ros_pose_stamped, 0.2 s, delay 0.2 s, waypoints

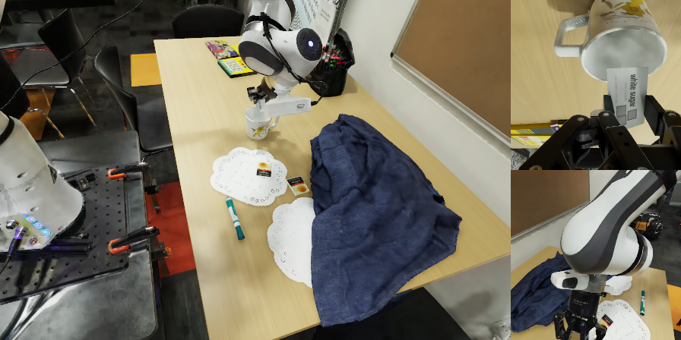R 598 251 149, 0 62 -79, -100 0 0, 36. Camera 274 -465 654, 29 62 -73, 94 -34 8
pose: {position: {x: 0.5984, y: 0.2511, z: 0.1495}, orientation: {x: -0.669, y: 0.667, z: 0.233, w: 0.230}}
gripper: {position: 0.0363}

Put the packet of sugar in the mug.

pose: {position: {x: 0.5976, y: 0.2519, z: 0.1110}, orientation: {x: -0.672, y: 0.665, z: 0.230, w: 0.228}}
gripper: {position: 0.0197}
